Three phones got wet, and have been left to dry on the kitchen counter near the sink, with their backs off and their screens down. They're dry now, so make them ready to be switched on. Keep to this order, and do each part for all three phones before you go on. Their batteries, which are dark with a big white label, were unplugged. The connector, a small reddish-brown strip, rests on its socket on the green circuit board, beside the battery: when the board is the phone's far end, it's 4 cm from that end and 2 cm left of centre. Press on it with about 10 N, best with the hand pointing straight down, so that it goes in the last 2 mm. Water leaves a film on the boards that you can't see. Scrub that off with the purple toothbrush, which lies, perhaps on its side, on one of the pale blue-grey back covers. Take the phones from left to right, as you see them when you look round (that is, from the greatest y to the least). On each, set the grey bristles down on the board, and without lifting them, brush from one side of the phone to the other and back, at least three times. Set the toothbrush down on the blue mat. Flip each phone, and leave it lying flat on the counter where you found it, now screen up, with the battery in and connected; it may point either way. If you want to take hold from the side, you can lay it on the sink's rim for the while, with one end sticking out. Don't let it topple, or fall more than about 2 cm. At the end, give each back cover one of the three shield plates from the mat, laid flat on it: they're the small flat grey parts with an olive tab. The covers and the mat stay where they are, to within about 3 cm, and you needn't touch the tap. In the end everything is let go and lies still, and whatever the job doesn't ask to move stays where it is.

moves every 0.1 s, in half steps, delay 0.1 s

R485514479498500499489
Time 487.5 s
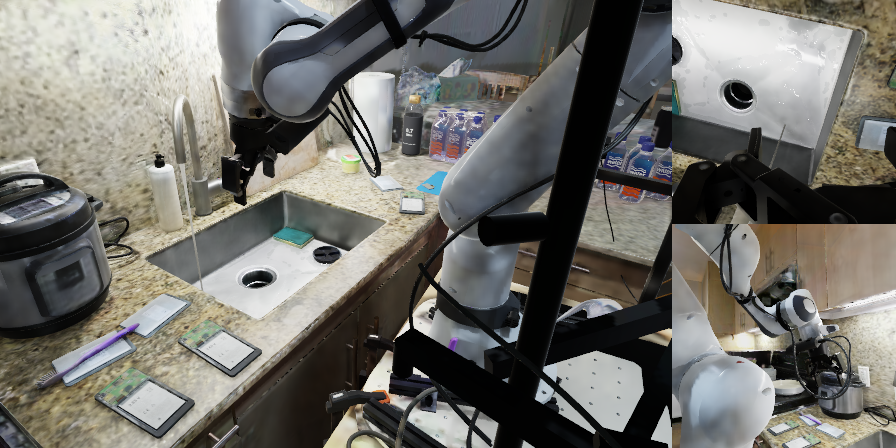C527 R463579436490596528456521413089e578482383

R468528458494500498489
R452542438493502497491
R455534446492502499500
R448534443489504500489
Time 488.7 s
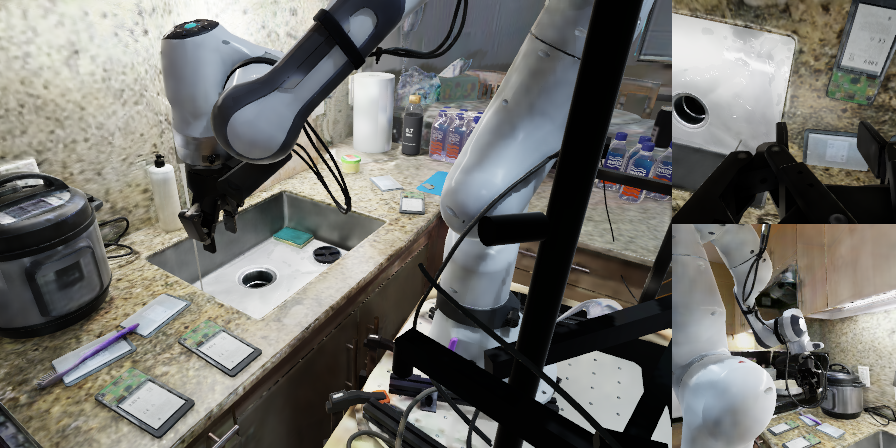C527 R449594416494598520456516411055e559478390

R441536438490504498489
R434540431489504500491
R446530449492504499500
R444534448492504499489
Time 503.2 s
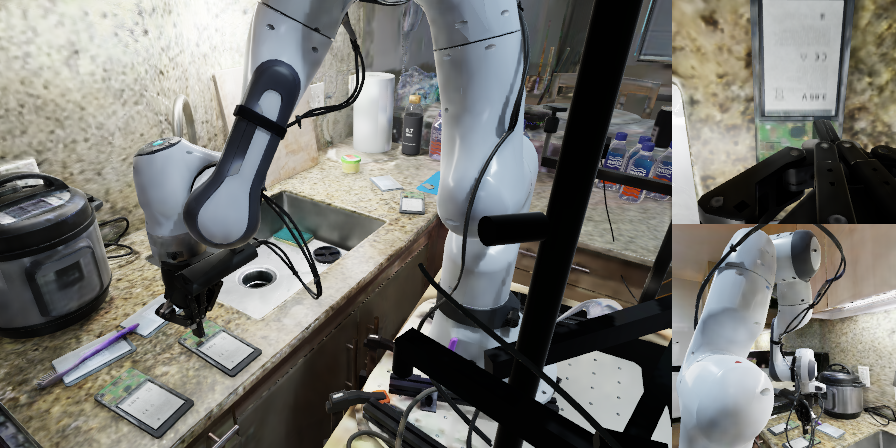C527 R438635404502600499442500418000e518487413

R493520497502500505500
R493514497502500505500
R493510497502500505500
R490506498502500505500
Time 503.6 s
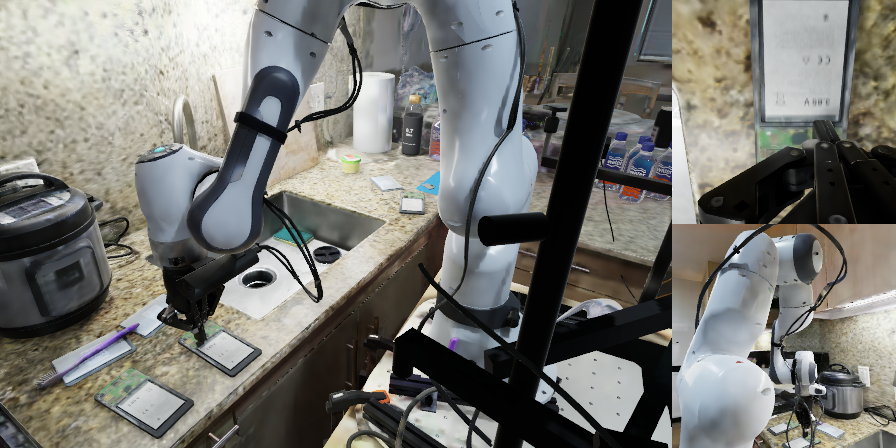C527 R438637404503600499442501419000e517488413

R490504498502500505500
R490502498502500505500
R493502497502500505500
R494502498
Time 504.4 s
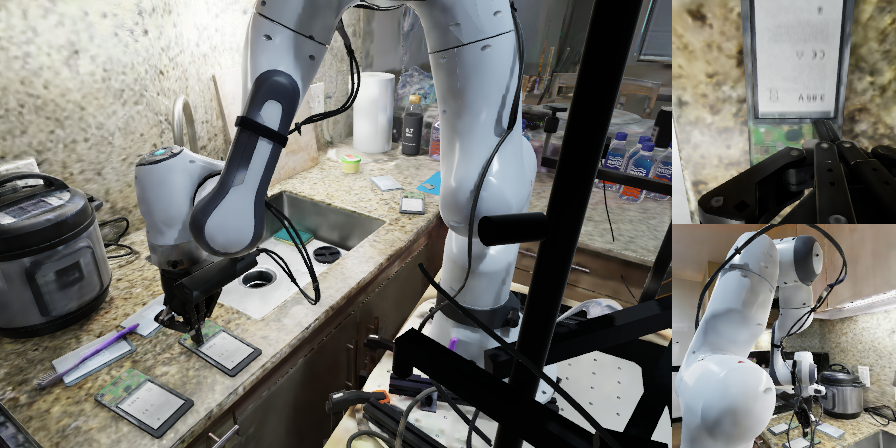C527 R436638404500600500442500419000e516489413

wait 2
R504506500
R505510498
R507516499
R510520498497500497500
R510524498
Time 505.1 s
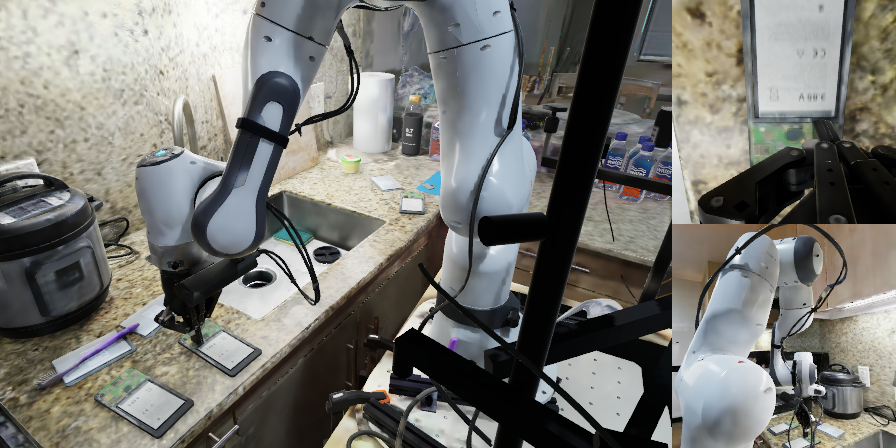C527 R436638404500600500442500419000e515489413

R510526498
R512532497495500496500
R512536497496500494500
R512536497496500494500
R512536497496500494500
R512536497496500494500
R512536497495500496500
R512536497495502496500
R512536497495502496500
R512536497495500496500
R512536497495500496500
R507506499
R503476499498500499500
R502446501
R500418500
R503422503
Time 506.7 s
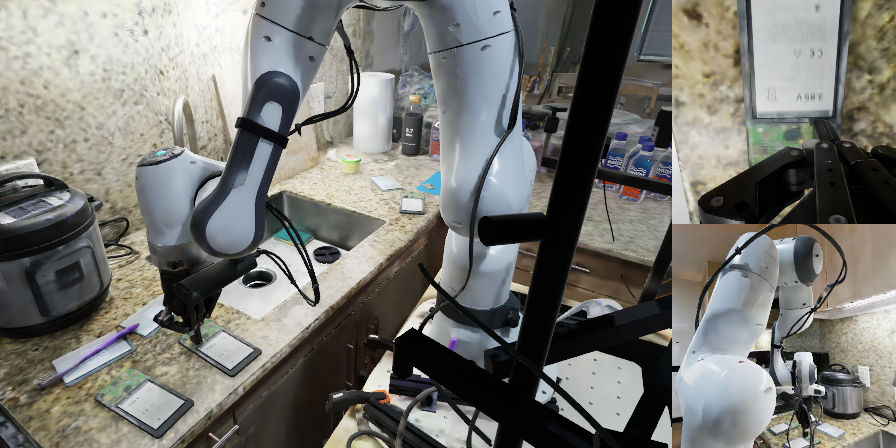C527 R436637403499600499441499419000e516488413

R508438506
R513462505
R516480503
R518490503
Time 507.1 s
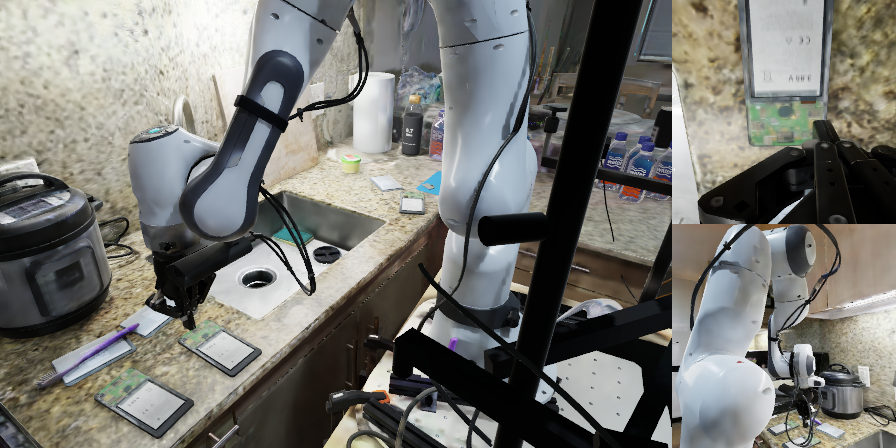C527 R434629404498600500441499419000e521485410

R516490504
R510492502
R506492501
R503494499
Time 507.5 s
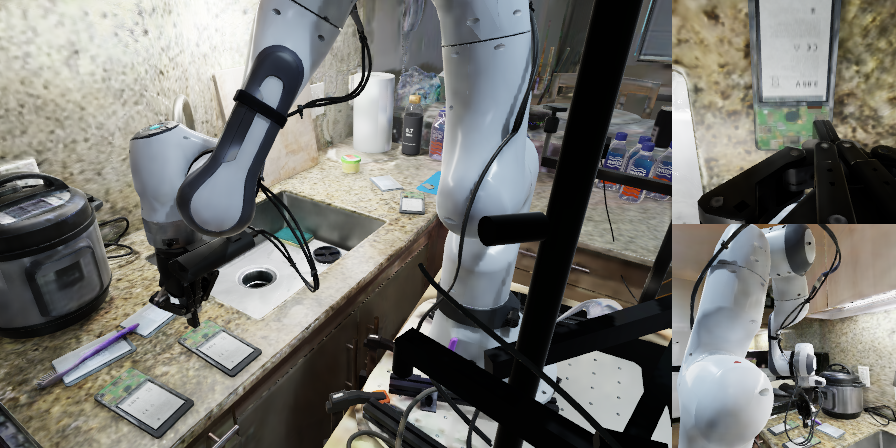C527 R436629404501600499442500419000e522485410

hold
hold
hold
hold
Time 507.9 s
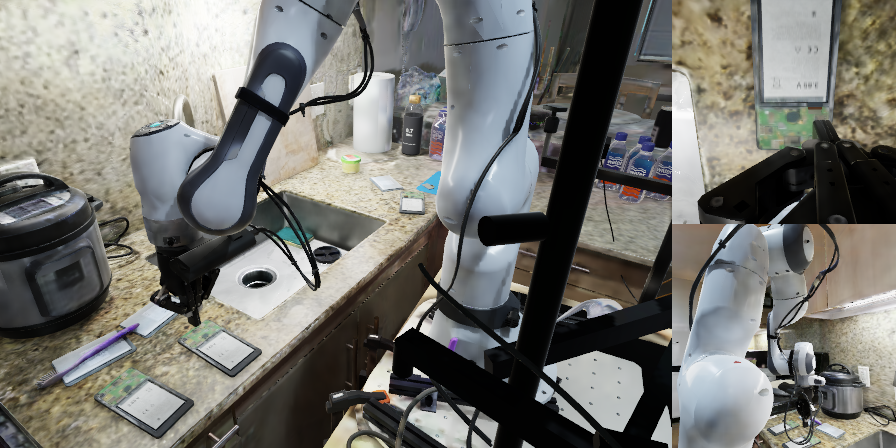C527 R437628404501600499442500419000e523484410

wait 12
R495502517502504501500e496502505
R484500563500512500500e493506521
R473498636497524501500e488512543
R469496728497538501500e487520573
R486498815496550500500e487528603
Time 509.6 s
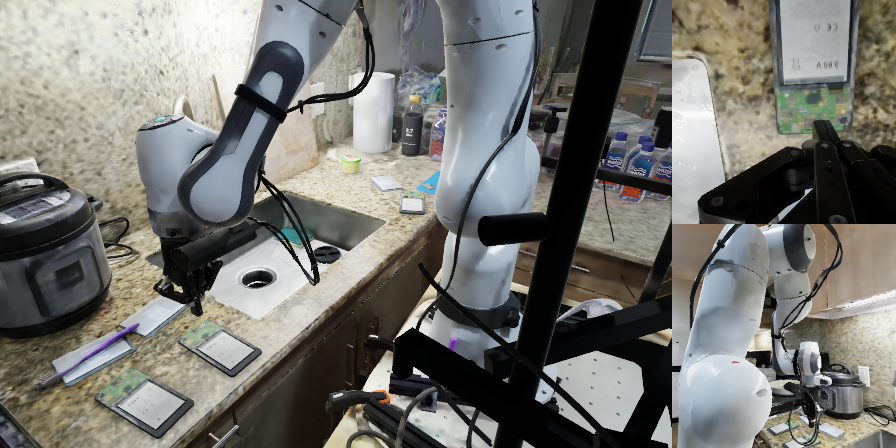C527 R436627415500600500436500423000e523485412

R492504749494538499500e485528587
R527510790493546501500e492534605
R575512830491554501500e506542620
R564508753494542499500e506534594
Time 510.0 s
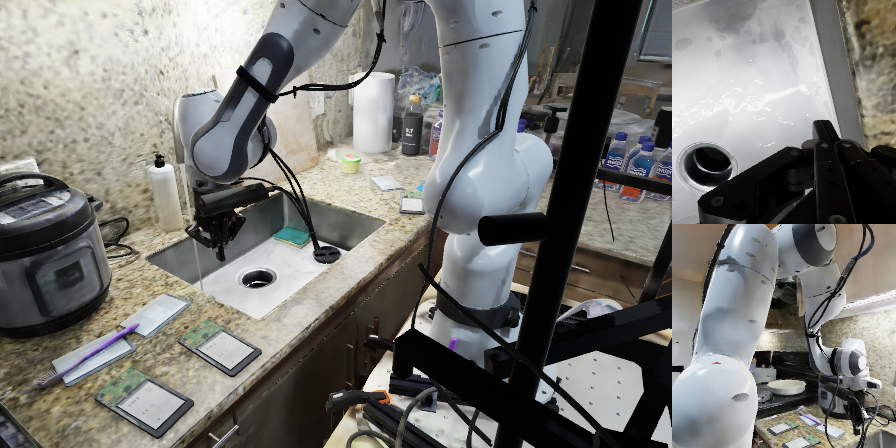C527 R438626460499600499419498442000e524487425

R627508810496548500500e525540610
R588510702496532500500e515532578
R657510754496542500500e534540593
R613510674496530500500e523532568
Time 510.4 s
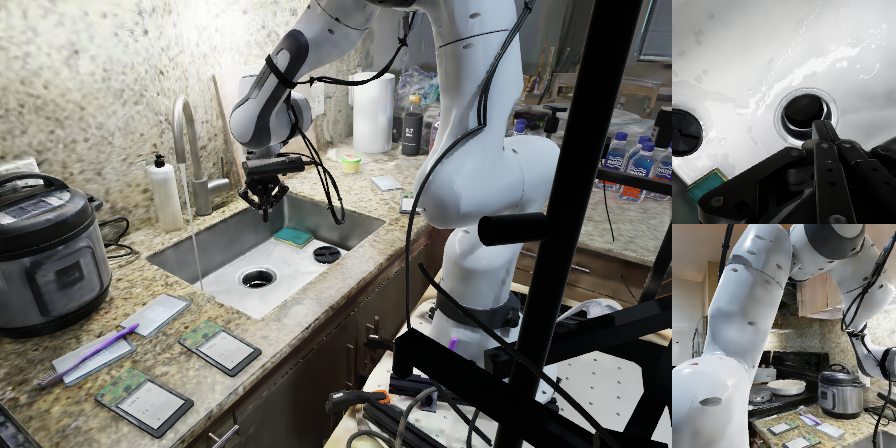C527 R457626503498600499407498463000e529491438

R700508730498542499500e548540586
R646510662498530499500e535532565
R727508696498538499500e559540577
R661510633497526501500e540532558
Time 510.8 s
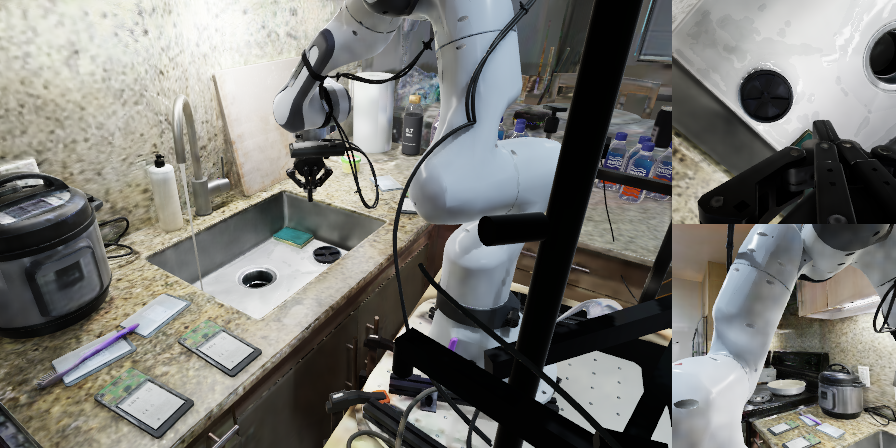C527 R485626533498600499402498483000e536495448

R731508652498534499500e561540565
R778508648499538497500e576544567
R716508611498530499500e560536554
R726508596498528499500e564538549
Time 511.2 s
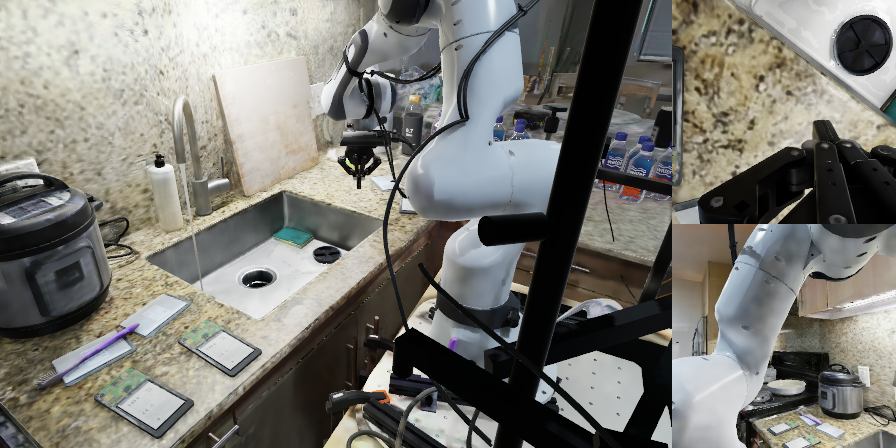C527 R523626554499600500400499501000e545498455

R692508569498524499500e555536540
R646508551498518499500e541530532
R584508533498510499500e525524524
R528508521
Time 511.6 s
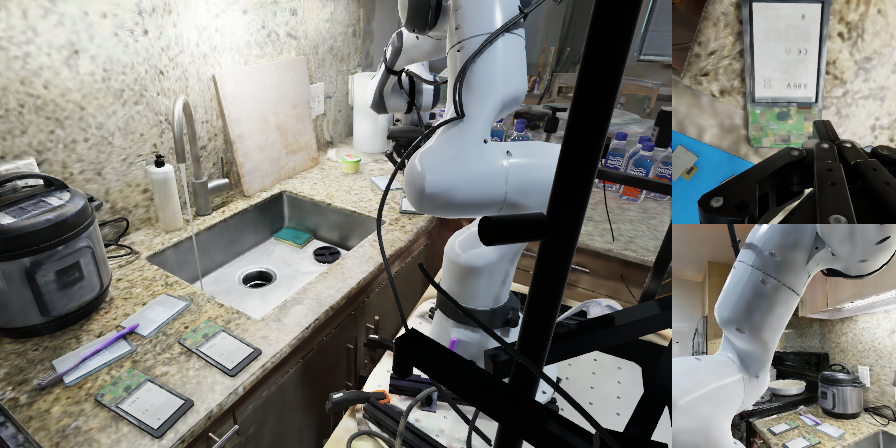C527 R554626564500600500401500515000e554501460

R493508512
R483508508
R486506507
R491506507
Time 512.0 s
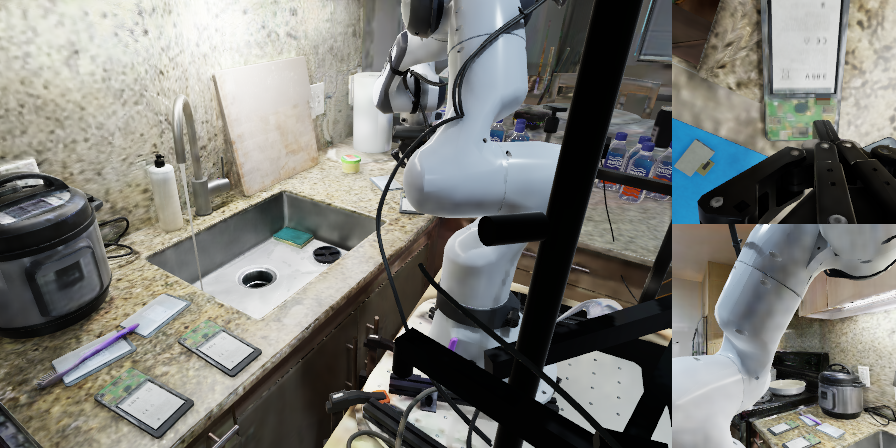C527 R556626565500600500401500516000e555503461

R498504506
R500504504
hold
hold
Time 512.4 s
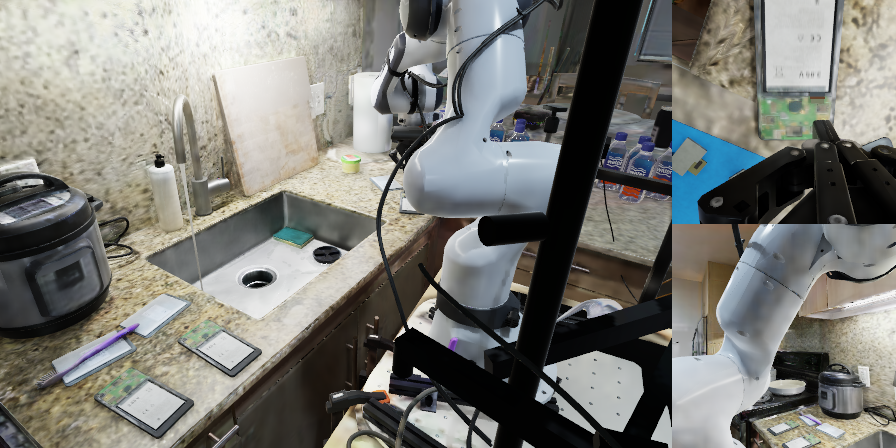C527 R555627566500600499401500515000e555504462

hold
R503498499
R503498499
R503498497
R503498497
R502498496
R502498496
R502498496
R502498496
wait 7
R496514490
R493528486
R490534483
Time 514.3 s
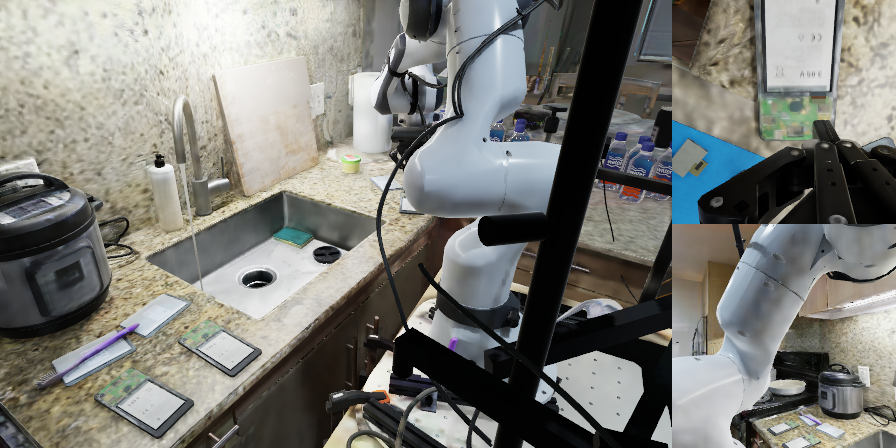C527 R555627566500600499401500516000e555504462

R491536492
R490536502
R492528509
R492530514
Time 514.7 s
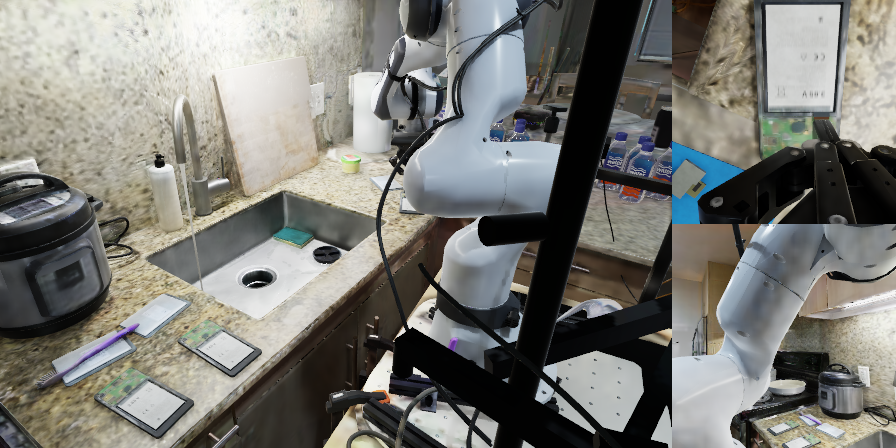C527 R555631563500600497401500516000e555504462

R492530514
R492532514
R493534512
R493534512
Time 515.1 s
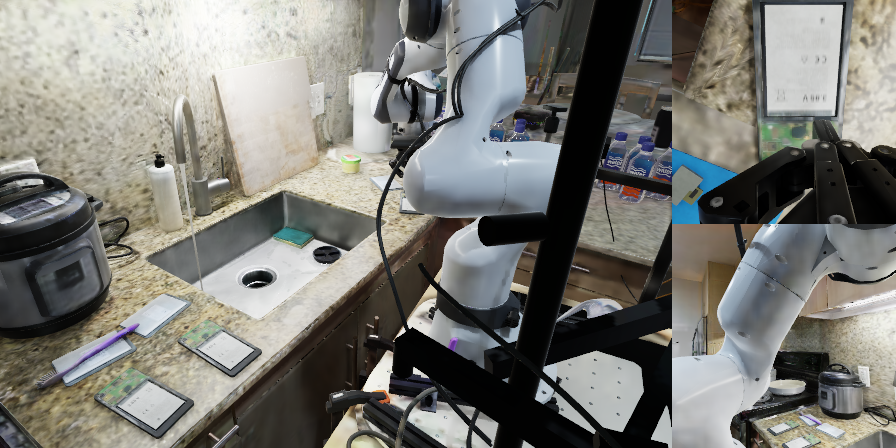C527 R555633562500600497401500516000e555505463

R493534510
R493528512
R493522512
R492516514
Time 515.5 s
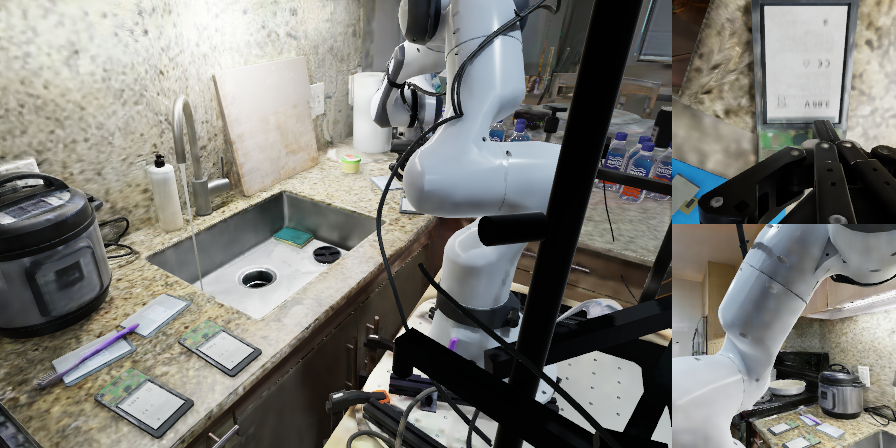C527 R555636562500600497401500516000e555506464

R492514514
R492514514
R492514514
R493514512
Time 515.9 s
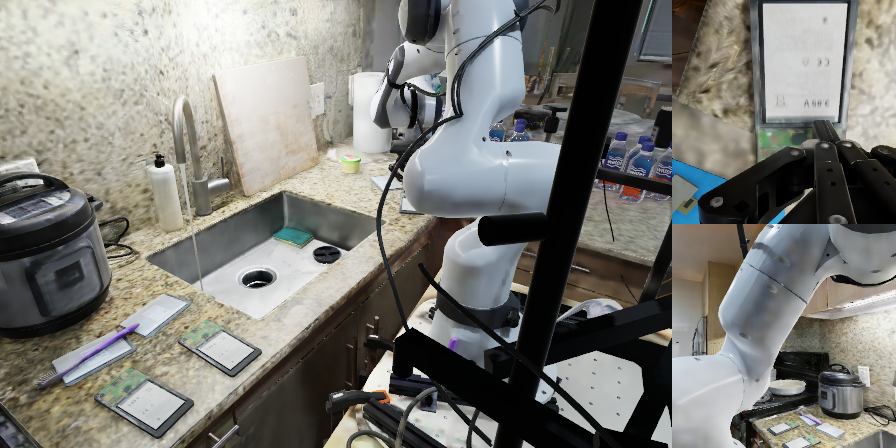C527 R555636563500600498401500516000e555506464

R497510507
R498506506
hold
hold
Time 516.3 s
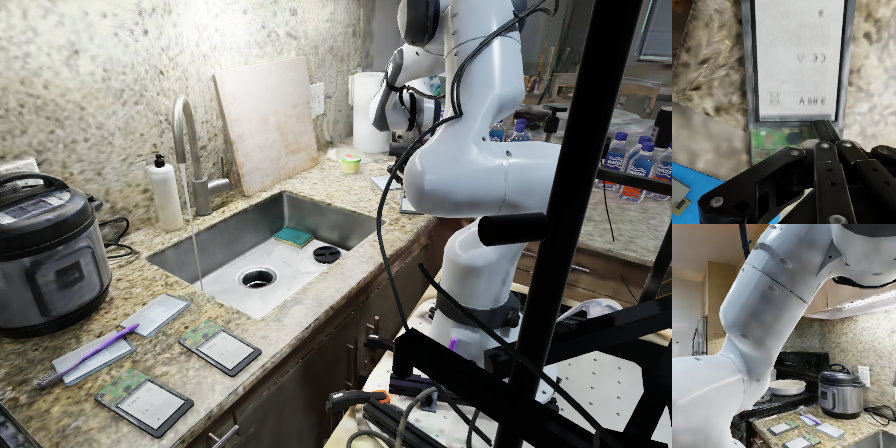C527 R554637563500600499401500516000e554507465

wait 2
R502508501
R502514501
R502520501
R503524499
R503524499
R503530499
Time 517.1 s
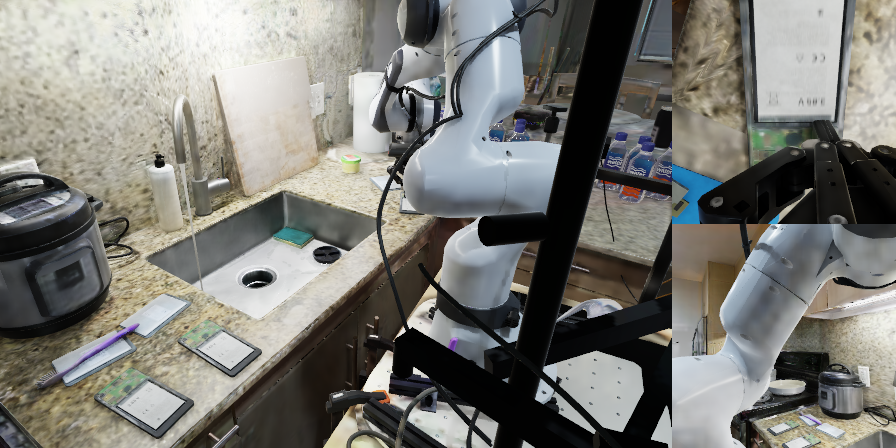C527 R554638564500600500401500516000e554507464

R503536497498500499500
R503540497
R503538497
R503538497
R503538497
R503538497
R503538497
R503538497
R503538497
R503538497
R498502495
R491466490
R473460467
R456454444500500500500
R453456432
R449460415
R448466408
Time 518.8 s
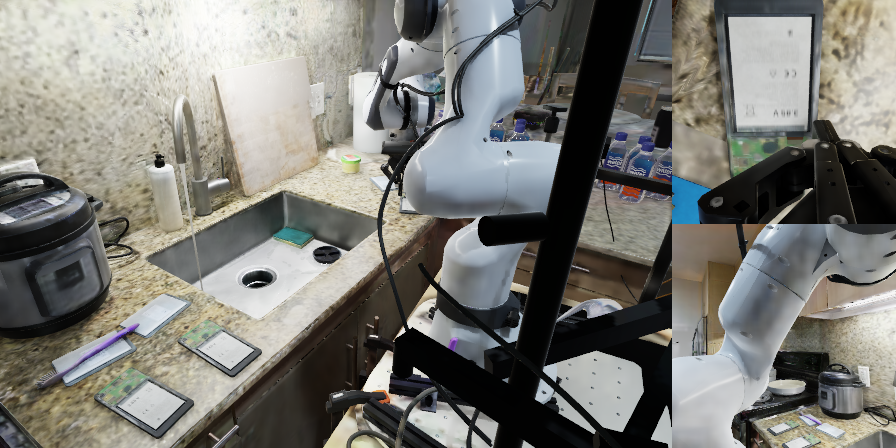C527 R548635560500600500401500516000e552504462

R449470405
R448472402
R447472399
R450472403
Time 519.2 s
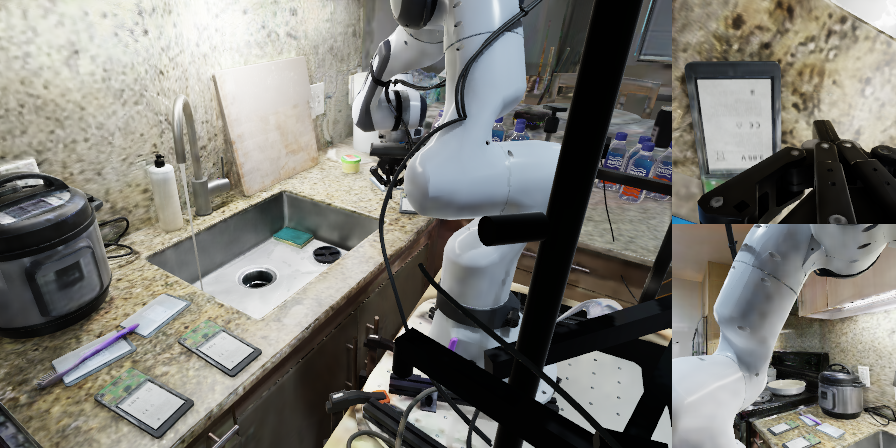C527 R539634550499600499401499516000e549498456

R450468403
R451466405
R455464411
R473468430
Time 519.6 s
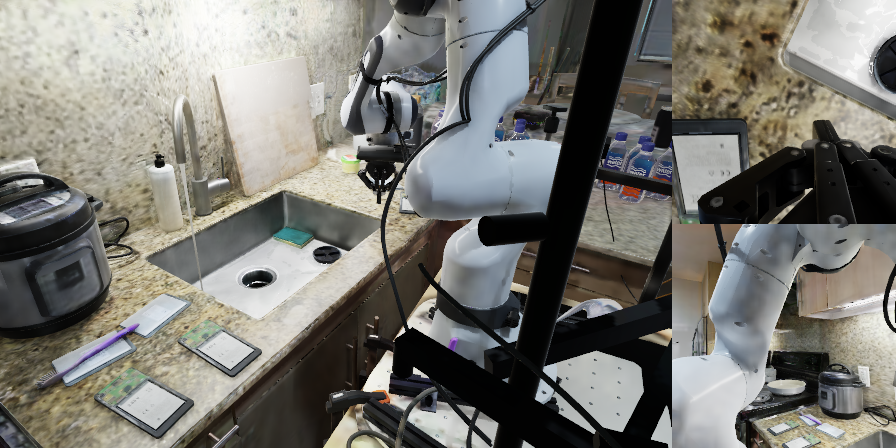C527 R529632539499600499401499516000e547493449

R468448426
R463428417
R471434431
R485446444
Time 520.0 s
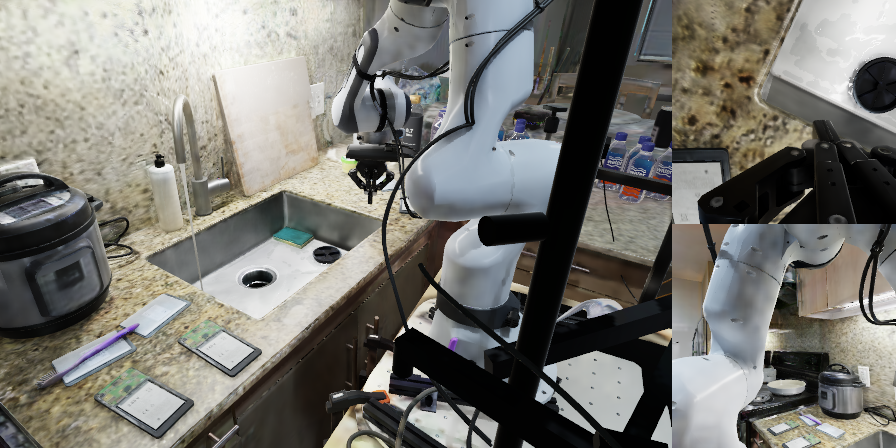C527 R522628531499600500401499516000e546489443

R503464458
R515478469
R517486475
R516488478
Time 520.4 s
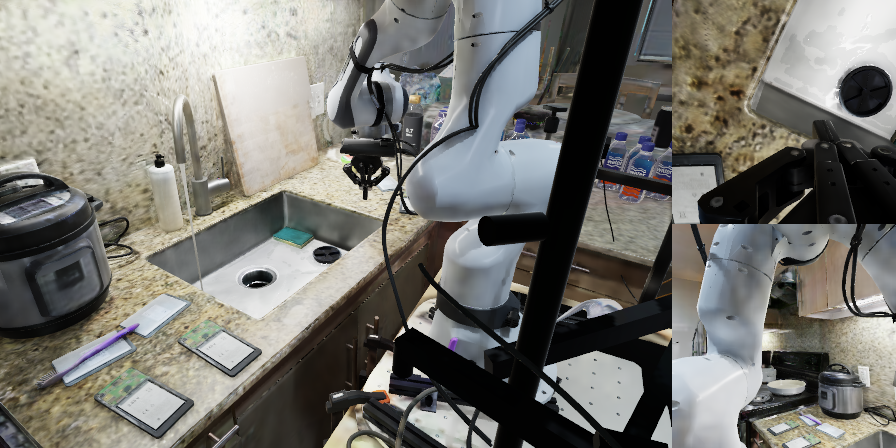C527 R520624528498600501401498516000e546486437

R514486482
R512488488
R509490493
R505496498
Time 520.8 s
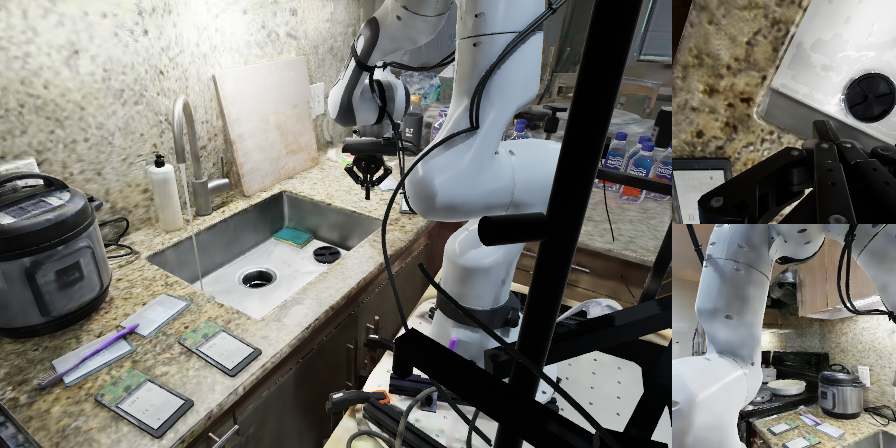C527 R521622525500600500401500516000e546485436

hold
R497504501
R497504503
R497504503
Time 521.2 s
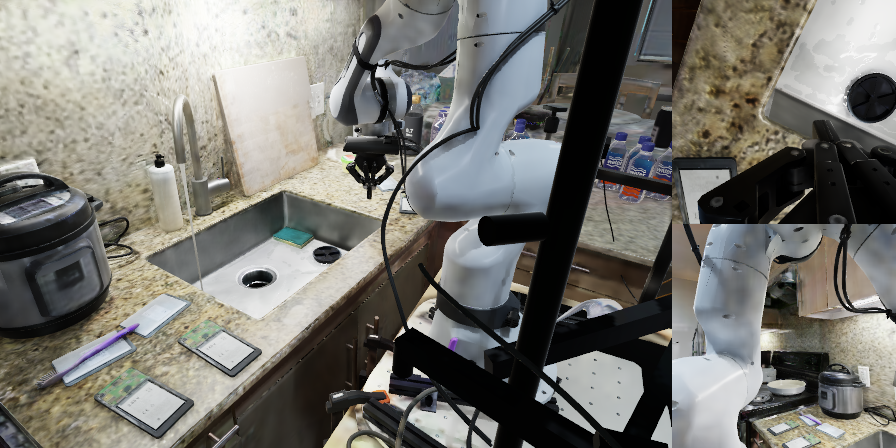C527 R522622525500600500401500516000e547485435

R497504503
R497504503
R497504503
R498504504
R498504504
R498504504
R498504504
R498502504
R498502506
R498500506
R498500506
R498500506
R499500506
R500500504
hold
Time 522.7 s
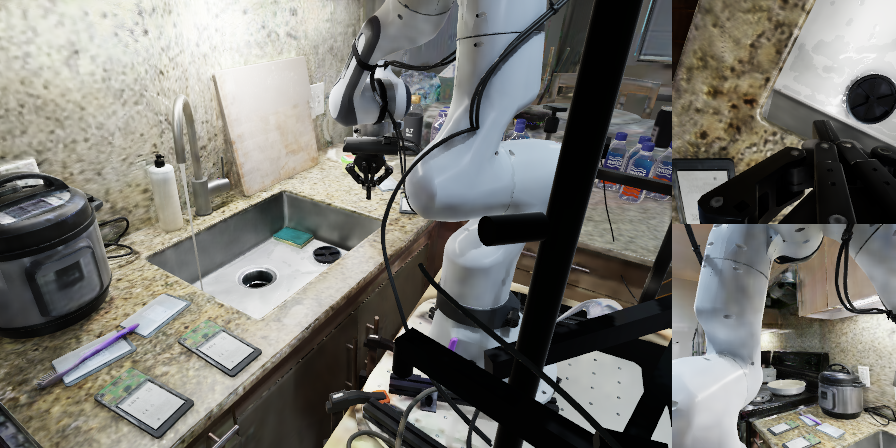C527 R522622525500600500401500516000e547485435

R491500501500496500500e497500501
R465498496502488501500e490500498
R425498488504476502500e480502496
R376496476504460502500e466502492
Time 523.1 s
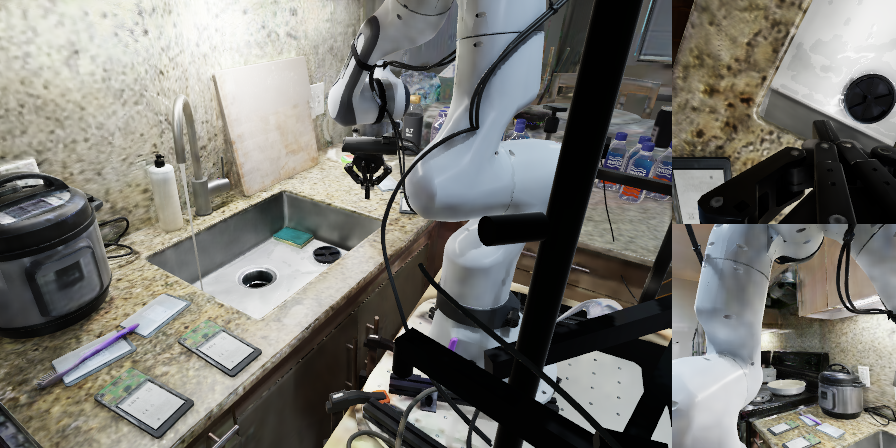C527 R520622525500600500401500514000e546485435

R329494458506444502500e453504489
R289494439507430505500e442504482
R261492414508420506500e434504476
R241492384509410508500e429506468
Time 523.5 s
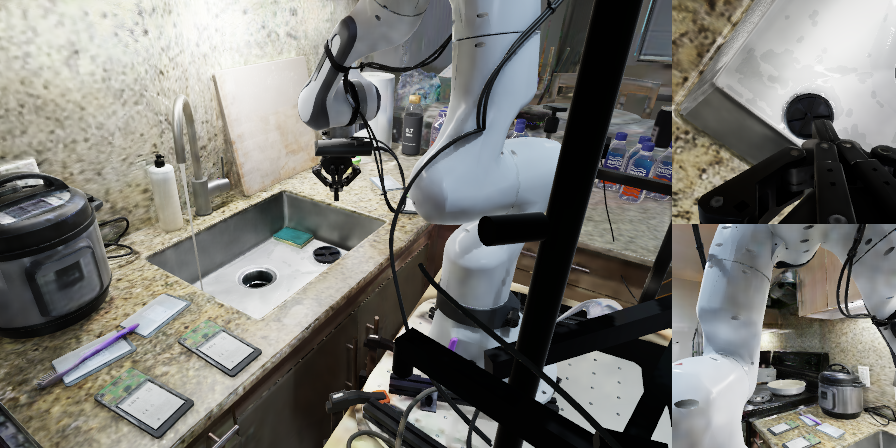C527 R495621519498600502401498487000e540485434

R317494409506434507500e449504476
R312494385506430507500e448504469
R305492356505420509500e445506461
R272488305506406511500e438506447
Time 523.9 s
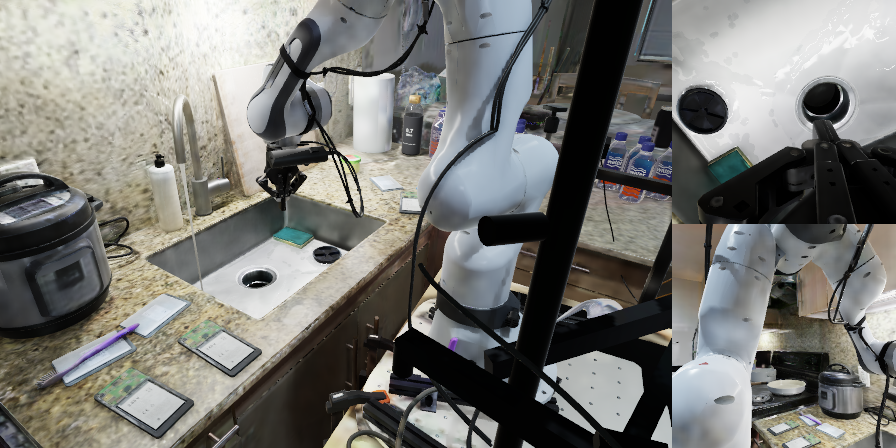C527 R462620502494600505413497450000e531486429

R326490342505428509500e451504457
R328490312505424509500e450506448
R338488288506418511500e453506441
R331486242508406512500e452506430
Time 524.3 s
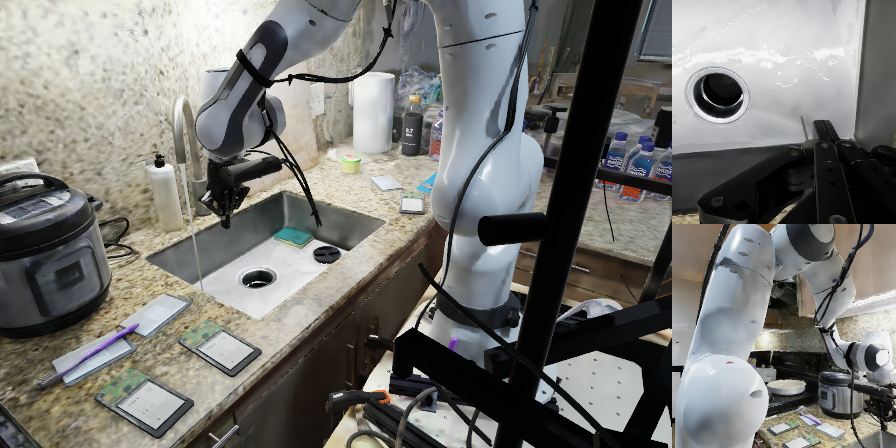C527 R433618473488599504441496420000e523487422

R377490298504430510500e465506444
R393490281504428510500e467506438
R411488275504426510500e473506436
R419486251506420511500e476506429
